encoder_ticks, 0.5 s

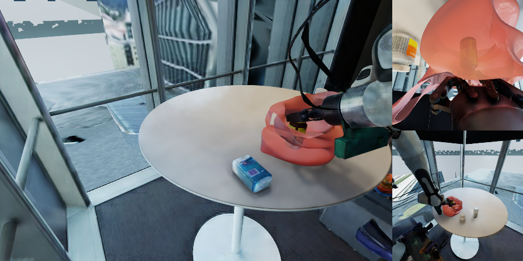R joints -10 20 18 -145 -150 134 164, 552 30 103, 83 -20 -52, 24 97 1, 53. Camera 266 549 375, 75 -43 -51, -53 -85 -5
1929,2271,2254,403,347,3577,3917,53

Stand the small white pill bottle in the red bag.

1878,2124,2323,326,401,3652,3889,53
